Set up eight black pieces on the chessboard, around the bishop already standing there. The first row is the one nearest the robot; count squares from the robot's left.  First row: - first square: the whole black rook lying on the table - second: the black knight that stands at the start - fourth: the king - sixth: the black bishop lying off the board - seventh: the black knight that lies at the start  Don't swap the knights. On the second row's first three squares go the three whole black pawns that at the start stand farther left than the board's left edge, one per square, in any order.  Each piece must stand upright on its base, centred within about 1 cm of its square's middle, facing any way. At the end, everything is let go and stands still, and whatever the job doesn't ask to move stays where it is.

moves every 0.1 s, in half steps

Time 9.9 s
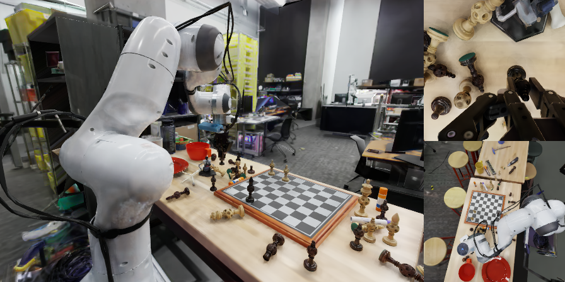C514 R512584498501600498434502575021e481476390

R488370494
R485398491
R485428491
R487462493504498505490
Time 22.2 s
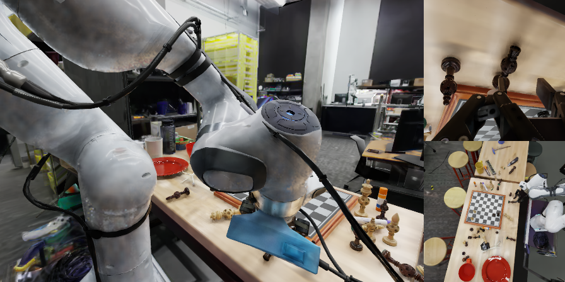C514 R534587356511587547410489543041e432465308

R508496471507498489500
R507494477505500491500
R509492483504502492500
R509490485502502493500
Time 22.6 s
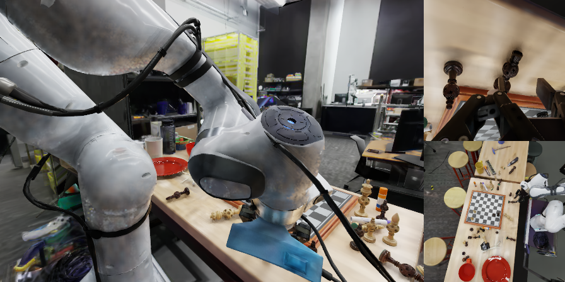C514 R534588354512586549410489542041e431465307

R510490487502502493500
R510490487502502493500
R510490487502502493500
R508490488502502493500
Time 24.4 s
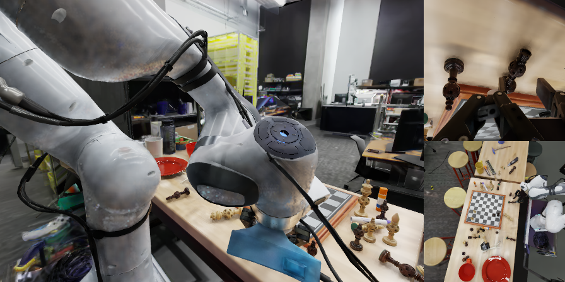C514 R536590356516584551409492541041e435465305

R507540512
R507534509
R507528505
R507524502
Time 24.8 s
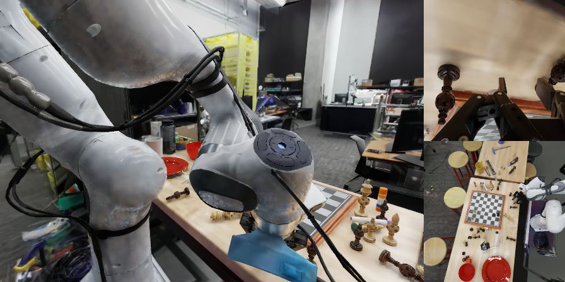C514 R536595358516585551409492541041e443464303

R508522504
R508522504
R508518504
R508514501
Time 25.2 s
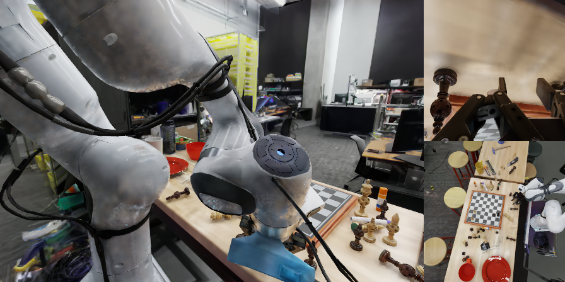C514 R536597360515585551409491541041e447464302

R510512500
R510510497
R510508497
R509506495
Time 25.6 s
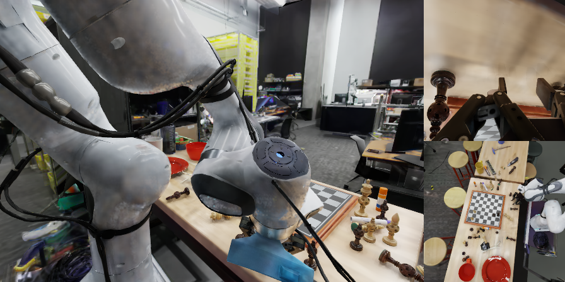C514 R536598360515585551409491541041e448464302

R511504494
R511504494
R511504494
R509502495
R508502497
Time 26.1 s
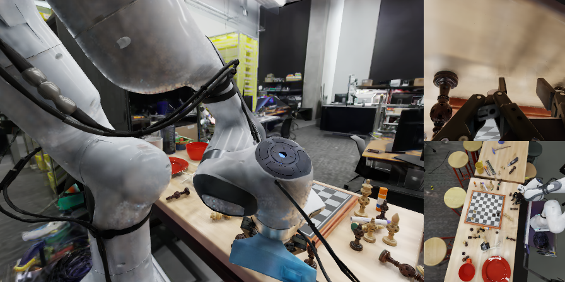C514 R537598360515585550409492541041e449464303

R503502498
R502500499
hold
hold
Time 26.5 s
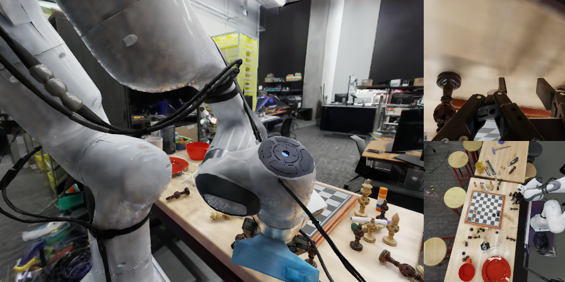C514 R537599359515586549409492541041e450463304

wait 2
R498486501498502504500
R498474501492502506500
R497460500480506513500
R493450495468510521500
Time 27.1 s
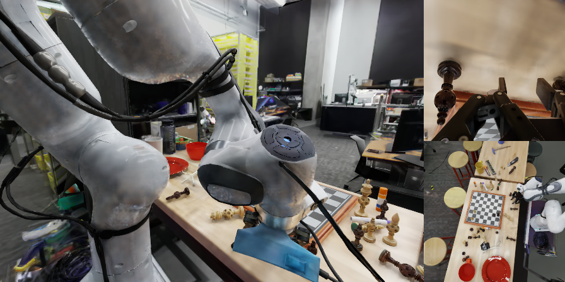C514 R538596360514587548409492542041e448462306

R482464494457514526500
R473480491451516529500
R456492496447518530500
R444498504447518530500
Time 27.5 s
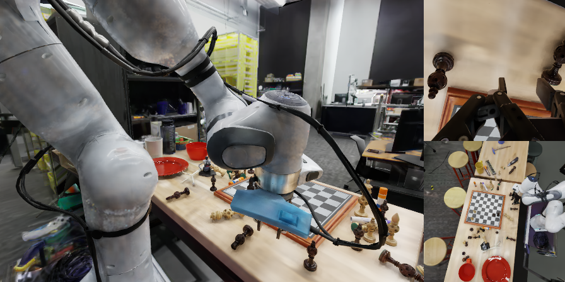C514 R536589363506595529413490548041e442458319

R438496506447518527500
R441494503451518521500
R452492497457516516500
R460492491462514513500
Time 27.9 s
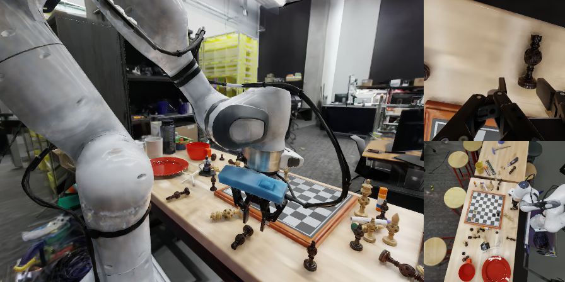C514 R527588368495600507418492556041e439457326

R467492488466512512500
R472494484469512509500
R479494483471510508500
R481496482472510507500
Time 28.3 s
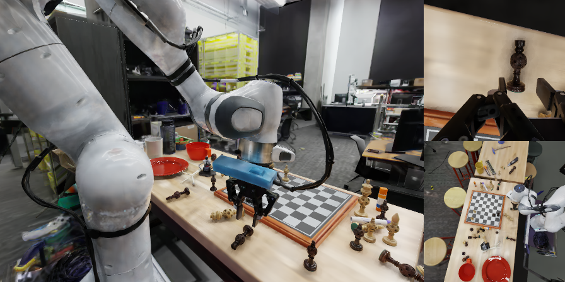C514 R523587369491599497420494560041e439457329

R485498481477508506500
R486498483478508505500
R486498483477508506500
R486498483478506505500
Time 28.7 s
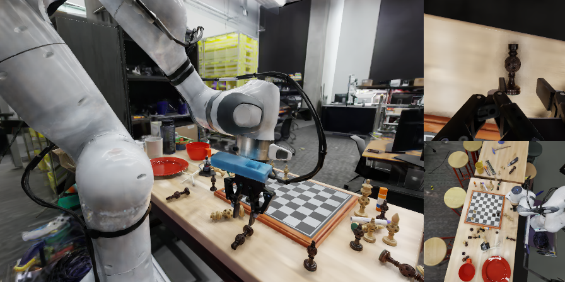C514 R521587370488599491422496562041e439456330

R491500482481506502500
R495500481484504502500
R495500478486504501500
R497500480487504500500
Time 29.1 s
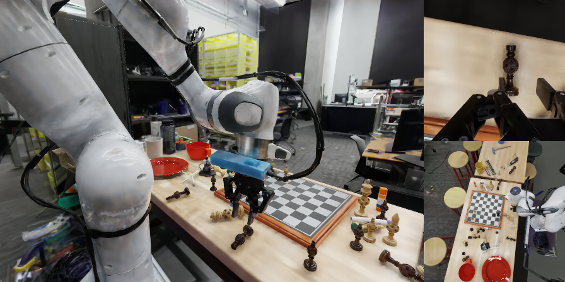C514 R520587370487598489422497563041e440456331

R497500480487504500500
R498500484490502500500
R500500487493502501500
R501500492
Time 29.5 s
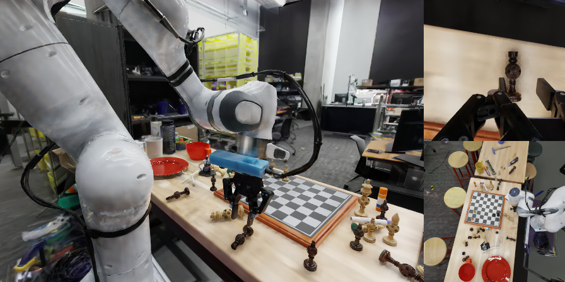C514 R519587368487598484423500564041e440456332

R502500493
hold
hold
hold
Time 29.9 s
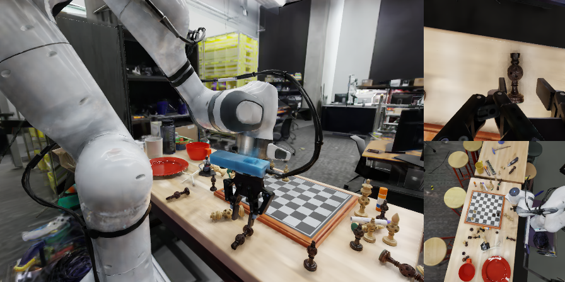C514 R520587368487598483423500564041e441456332

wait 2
R496520498
R493538495
R493542495
R493548495
R493548495
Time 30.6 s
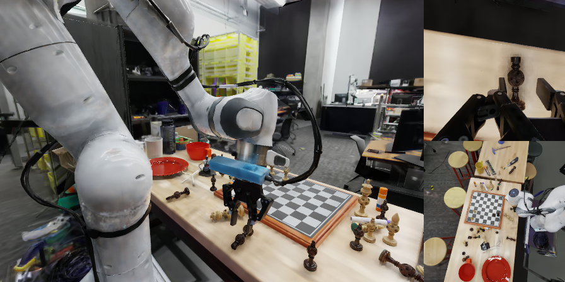C514 R519591367485597482423500564041e444455334

R496544495503498498500
R496540495
R498532497
R498528497505500496500
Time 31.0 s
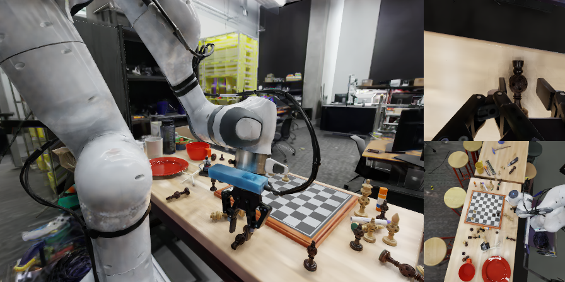C514 R518595366485597482423500564041e447455336

R498526497503500495500
R498526497503500495500
R498522497503500495500
R499520498
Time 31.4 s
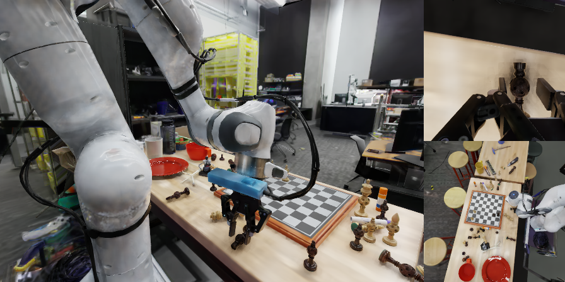C514 R518598366485597482423500563041e449454337

R499518498
R500514500
R500512500
R500510500
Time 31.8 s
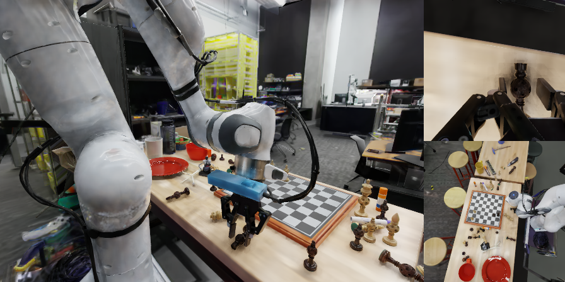C514 R518599366485597482422500563041e450454338

R500510500
R500508500
R497508500
R497504500
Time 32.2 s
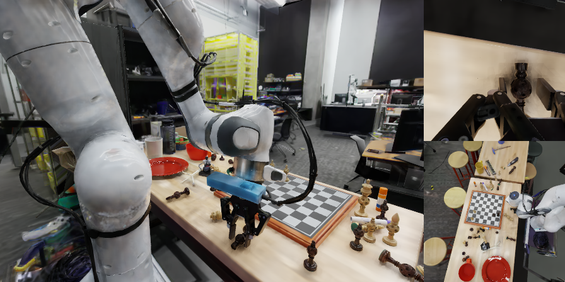C514 R518600366487598483423500563041e450454338

hold
hold
hold
hold
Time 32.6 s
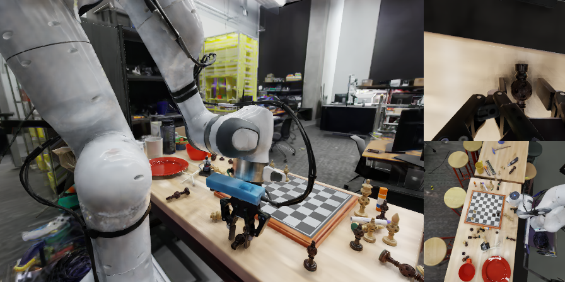C514 R518600365487598484423500564041e450454338

hold
R500498500500498500460
R500498500500498500460
R500498500501500502462
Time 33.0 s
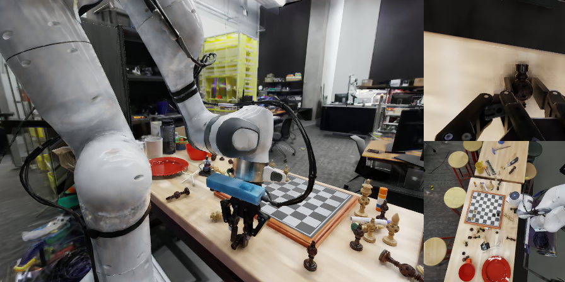C514 R518600365487598483423501564027e450454338

R498498501501500502471
R498498501501500502474
R498498501501498502474
R497498502501498502474
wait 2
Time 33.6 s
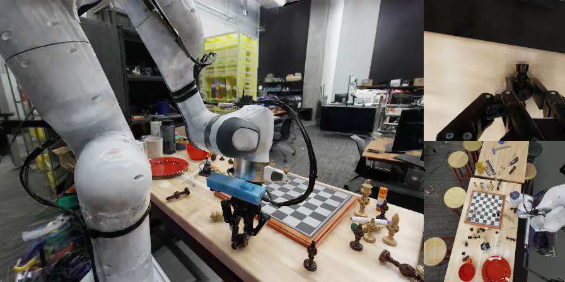C514 R518600365487598484423501564026e450454337

hold
hold
R497484502
R497470502
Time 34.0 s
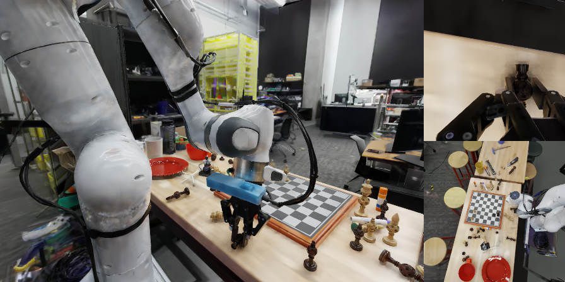C514 R518600365487598484422500563026e450454337

R498446501
R501426504
R502428506
R502438506
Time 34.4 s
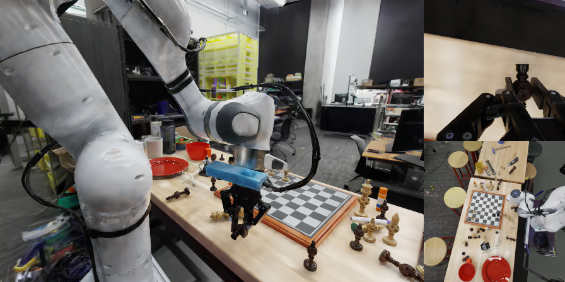C514 R518591365487598483422500563026e442456333

R502460506
R499478506
R499490506
R499496506
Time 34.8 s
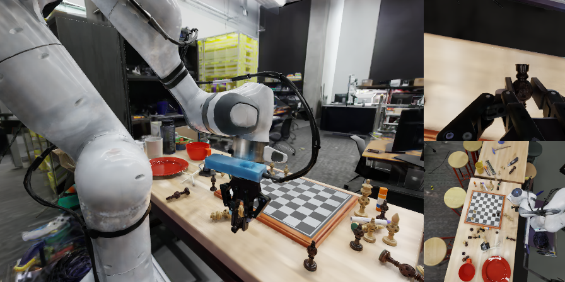C514 R518588365488598484422501563026e437457330

R501498504
R501498504
R502498506
R504498505
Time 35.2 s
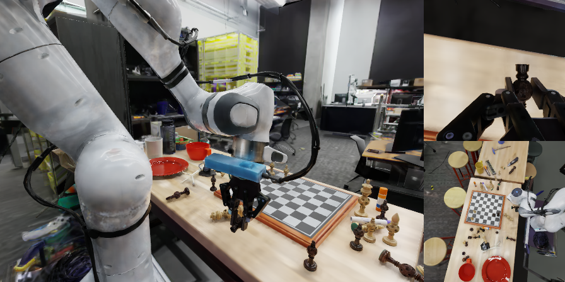C514 R517587365487598484422500563026e437457330

R504500502
hold
hold
hold
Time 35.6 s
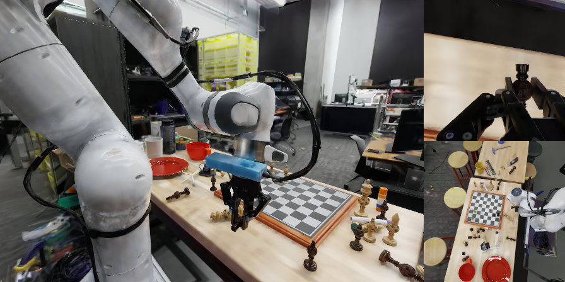C514 R518587365487598484423500563026e438457330

hold
hold
hold
R511500507
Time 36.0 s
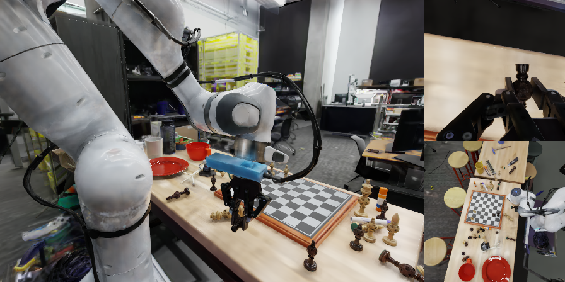C514 R518588365486598484423499563026e438456331

R521498514499498498490
R545500531499494498490
R563502544499492498490
R563504544500492500490
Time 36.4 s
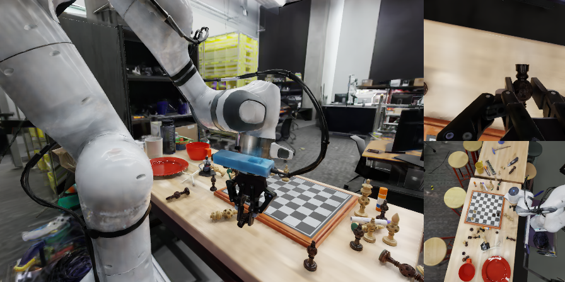C514 R523586369487598484421500561026e443455333

R573508550500492500490
R578512553500490500490
R584512558502490499490
R589512560502490499490
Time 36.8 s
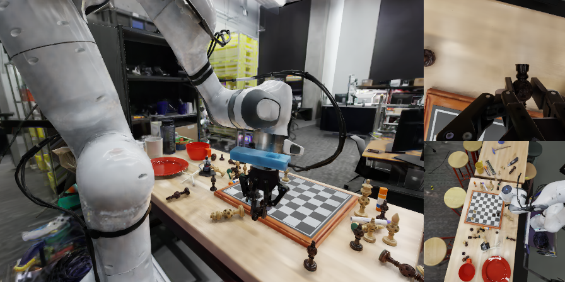C514 R532586375487598483419500558026e453454339

R591512560500490500490
R591512560499490498490
R591512563499490498490
R591512563500490500490
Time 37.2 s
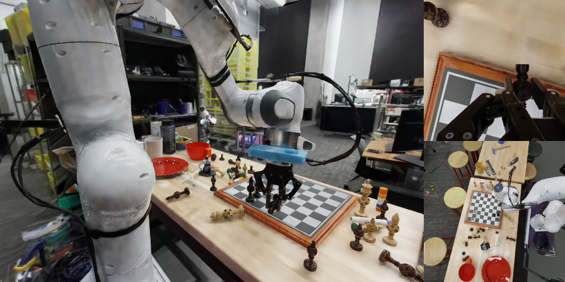C514 R544586383489598483416500554026e465455346

R589510560500490500490
R589508560500492500490
R587508558498492501490
R584506558500492503490
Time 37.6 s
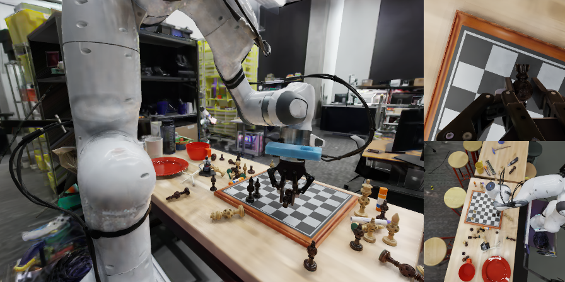C514 R558587392491598483413501550026e476458354

R581510553498494504490
R574512548
R564514541
R548512531
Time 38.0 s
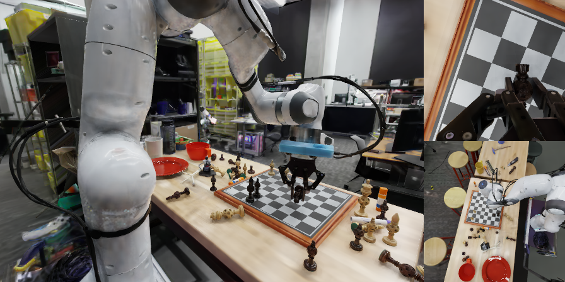C514 R568587399490598482412500548026e485462359

R533520522
R522524515
R517526512
R513524510
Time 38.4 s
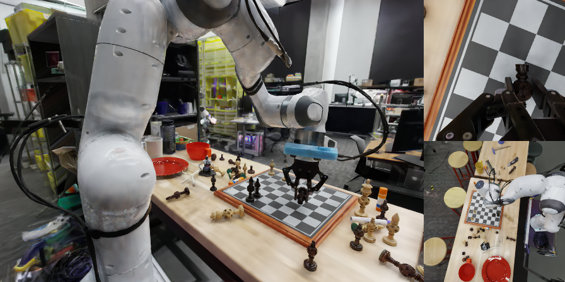C514 R572590401490598481412500548026e489465362

R512522508
R508516507
R507516505
R505516503
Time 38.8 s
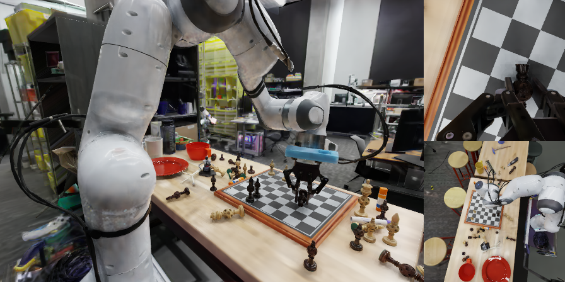C514 R573593402489598481412499548026e491466364

R504520505
R504516505
R505512503
R507508505
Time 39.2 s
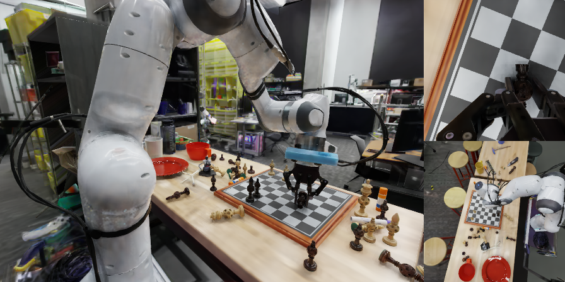C514 R573594402488597480412499548026e492467364

R507506505
R507506505
R505506503
R504506502
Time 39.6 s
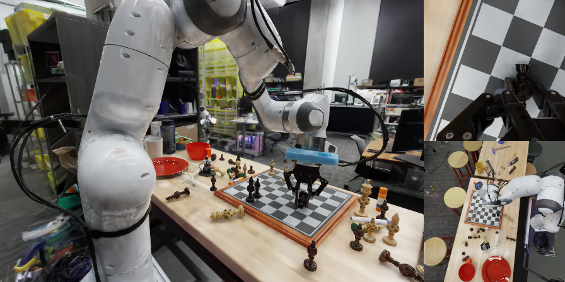C514 R573595403489598481412499548026e492467364

R500504500
hold
hold
R496500498
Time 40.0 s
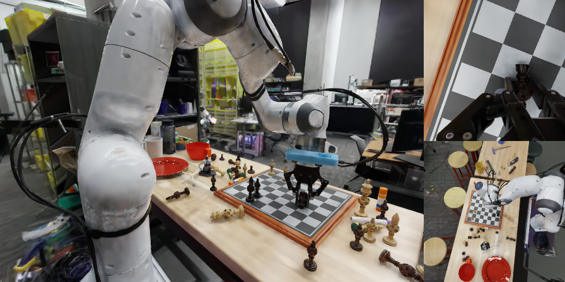C514 R574595403489598481412500548025e493467364

R496500498
R498500497
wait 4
R498498497500500500520
R498498497500500500520
R498498497500500500520
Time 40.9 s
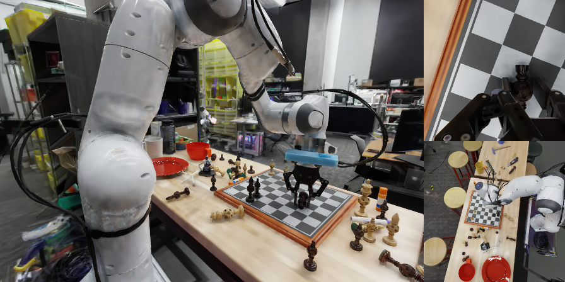C514 R573596403489598481412499548037e493467364

R499498498500500500513
R500496500
R503496500
R503494500
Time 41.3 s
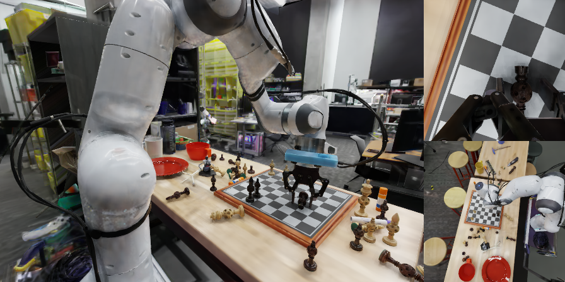C514 R573596403489598482412499548046e493467364

R503496500
hold
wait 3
R500490503503500498500
R500478503508500494500
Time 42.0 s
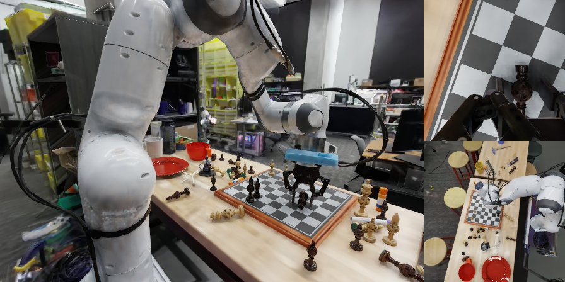C514 R574595403490598482412500548046e492466363

R502454506520500489500
R499434506529500485500
R496434501536498481500
R492444496541496478500
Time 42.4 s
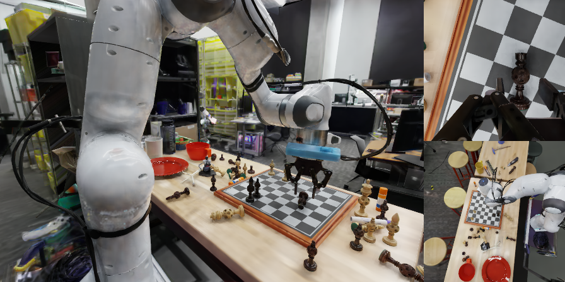C514 R576587405498600496413500549046e486463359

R484466490543496476500
R479484483541496475500
R476492476541496475500
R476494473541496475500
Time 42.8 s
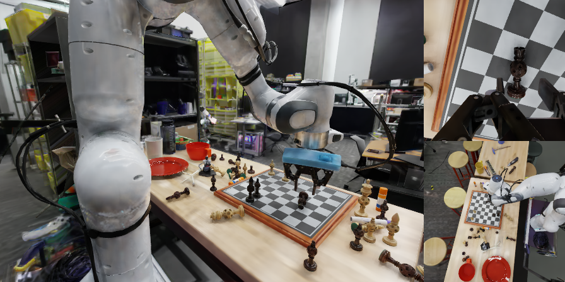C514 R575584404509598520413498550046e478458353

R476492473537496476500
R479490473533496477500
R483490478527494479500
R486488483527494479500
